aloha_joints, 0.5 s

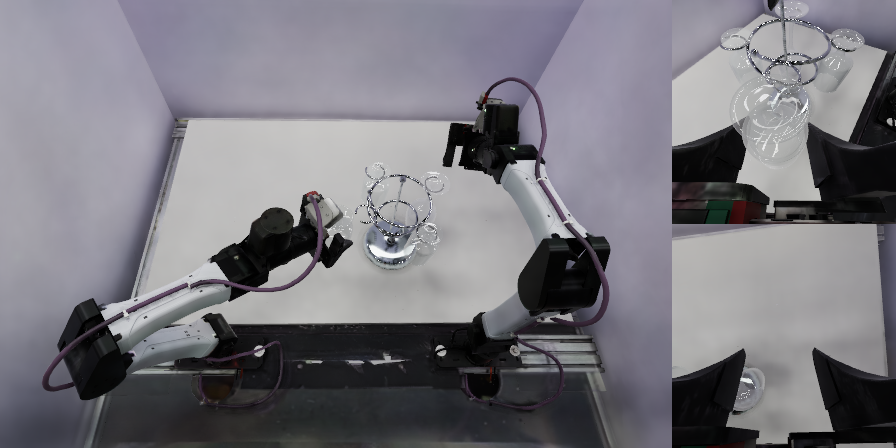R joints 3 88 78 -30 3 7, 428 -287 222, 76 -1 -65, -6 -100 -6, 86. L joints -52 54 36 6 4 3, 213 30 234, 55 -81 -22, -83 -55 -5, 68. Camera -203 58 957, 51 -3 -86, -1 -100 3
[-0.903, 0.944, 0.620, 0.109, 0.072, 0.058, 0.78, 0.045, 1.537, 1.356, -0.517, 0.051, 0.115, 1.00]

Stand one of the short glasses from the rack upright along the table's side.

[-0.887, 0.819, 0.740, -0.044, -0.269, -0.628, 0.64, 0.420, 1.122, 1.222, -0.448, 0.367, 0.741, 1.00]
